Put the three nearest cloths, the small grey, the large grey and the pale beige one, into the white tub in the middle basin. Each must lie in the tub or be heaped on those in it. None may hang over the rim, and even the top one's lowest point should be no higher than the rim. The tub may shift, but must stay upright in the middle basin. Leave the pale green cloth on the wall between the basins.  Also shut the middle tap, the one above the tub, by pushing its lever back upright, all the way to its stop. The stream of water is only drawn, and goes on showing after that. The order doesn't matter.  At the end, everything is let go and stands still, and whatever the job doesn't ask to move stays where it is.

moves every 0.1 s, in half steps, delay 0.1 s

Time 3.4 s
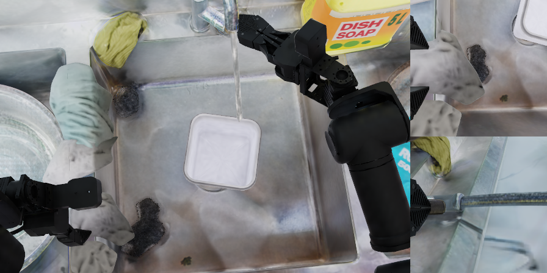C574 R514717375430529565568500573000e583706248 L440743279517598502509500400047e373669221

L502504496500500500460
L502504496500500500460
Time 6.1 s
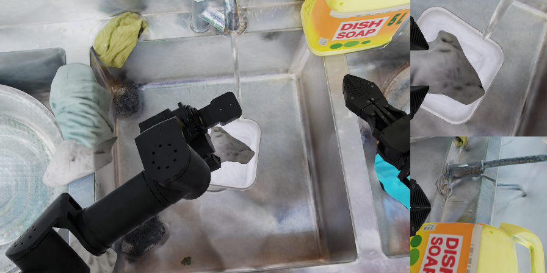C574 R565709339451529582586500551000e598703200 L502762319522597510540500408046e439702255

L499494506
L499496506
L500496504
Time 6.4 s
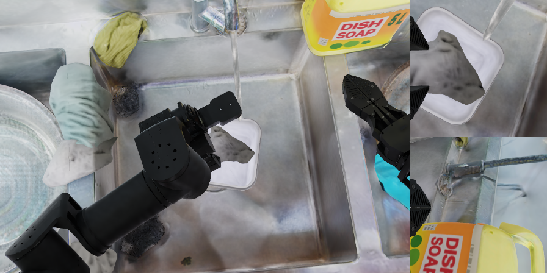C574 R565709339451529582586500551000e598703200 L502762320522597510540500408046e439702255

L500496502
hold
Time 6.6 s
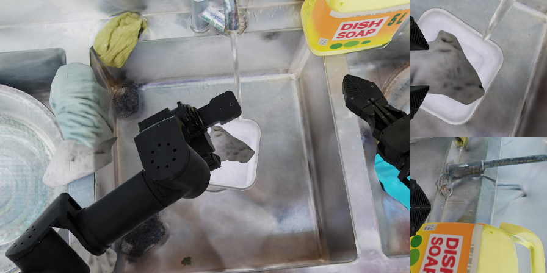C574 R565709339451529582586500551000e598703200 L502762320522597510540500408046e439702255

hold
hold
